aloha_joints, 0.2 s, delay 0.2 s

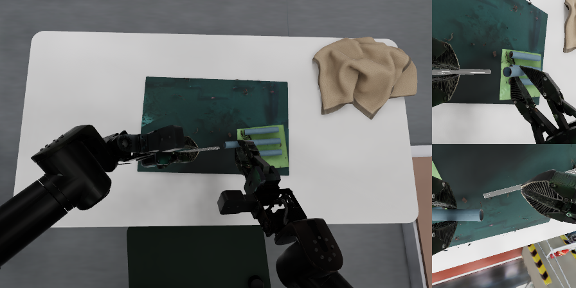R joints 10 -30 33 -107 41 29 10, 429 -153 85, 78 21 -59, 63 -29 72, 17. L joints -46 29 -75 -78 19 21 -38, 428 -26 79, 4 -64 -77, -100 -3 -2, 6. Camera 308 -34 850, 17 -7 -98, -10 -99 5
[-0.799, 0.508, -1.318, -1.355, 0.332, 0.359, -0.658, 0.07, 0.180, -0.519, 0.573, -1.861, 0.723, 0.506, 0.177, 0.18]

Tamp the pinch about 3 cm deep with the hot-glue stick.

[-0.720, 0.395, -1.299, -0.947, 0.312, -0.008, -0.696, 0.00, 0.180, -0.519, 0.573, -1.861, 0.724, 0.506, 0.177, 0.12]
